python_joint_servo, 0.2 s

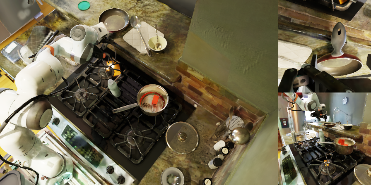R joints 10 5 9 -117 6 159 -8, 670 234 279, 54 24 -81, -38 93 3, 88. Camera 153 -486 1297, 34 30 -89, 64 -77 -1
arm.servo_j([0.182, 0.085, 0.153, -2.045, 0.099, 2.776, -0.142])
arm.gripper.move(0.088)

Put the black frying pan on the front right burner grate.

arm.servo_j([0.181, 0.171, 0.170, -1.954, 0.112, 2.805, -0.206])
